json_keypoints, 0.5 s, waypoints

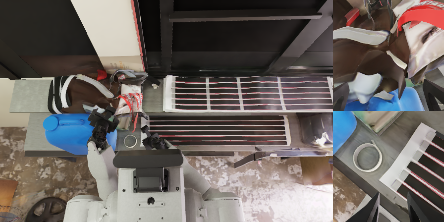R 379 70 159, 38 39 -84, 57 -81 -12, 35. L 443 251 461, 78 1 -62, -33 -84 -43, 89. Camera 62 -40 1580, 33 -1 -94, -2 -100 0
{"right": {"points": [332.6, 22.8, 259.2, 362.9, 92.4, 162.2, 394.4, 47.7, 155.6]}, "left": {"points": [349.5, 250.3, 535.3, 425.3, 205.6, 437.2, 461.4, 297.1, 483.8]}}

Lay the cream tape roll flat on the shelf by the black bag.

{"right": {"points": [377.9, 118.2, 166.8, 392.0, 177.0, 59.3, 433.4, 139.0, 58.7]}}
